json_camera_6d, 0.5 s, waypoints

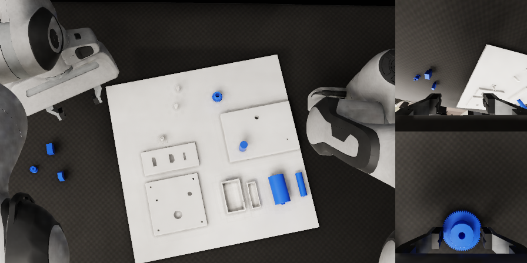R 325 -42 1132, 0 22 98, 100 7 -1, 53. L -234 -51 1051, 24 69 69, 91 -41 9, 62. Camera 1121, 0 -21 -98
{"right": {"position": [0.325, -0.042, 1.132], "rotation": [0.068, -0.974, 0.216, 0.998, 0.067, -0.015], "gripper": 0.053}, "left": {"position": [-0.234, -0.051, 1.051], "rotation": [-0.339, -0.602, 0.723, 0.909, -0.409, 0.086], "gripper": 0.062}}

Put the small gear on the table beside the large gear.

{"right": {"position": [0.273, -0.054, 1.069], "rotation": [-0.015, -0.977, 0.214, 1.000, -0.015, 0.004], "gripper": 0.053}, "left": {"position": [-0.235, -0.051, 1.050], "rotation": [-0.341, -0.603, 0.721, 0.907, -0.411, 0.086], "gripper": 0.062}}
